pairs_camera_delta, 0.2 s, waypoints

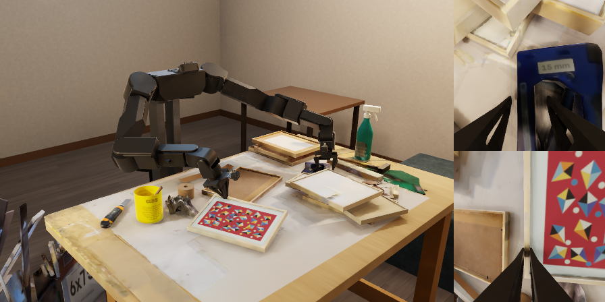R -8 169 1689, 39 82 41, -44 56 -70, 9. L 452 97 2030, -8 98 -18, -95 -2 30, 59. Camera 806, 0 -94 -34

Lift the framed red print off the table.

R: position x=+0 y=+1 z=+0 rotation rx=-0.1 ry=+0.1 rz=+0.1 grip=-9 | L: position x=+0 y=+0 z=+2 rotation rx=+0.4 ry=-0.3 rz=+0.3 grip=-40
